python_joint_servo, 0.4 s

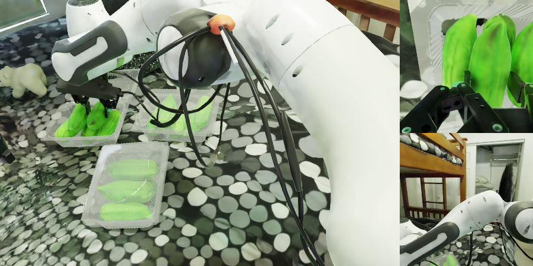R joints 40 66 16 -56 -12 133 50, 529 638 75, 5 21 -98, -4 98 21, 49. Camera -250 176 724, 72 16 -67, 13 -99 -10
arm.servo_j([0.694, 1.160, 0.280, -0.977, -0.216, 2.314, 0.878])
arm.gripper.move(0.049)

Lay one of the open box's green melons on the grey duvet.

arm.servo_j([0.679, 1.038, 0.295, -1.028, -0.202, 2.245, 0.881])
arm.gripper.move(0.009)
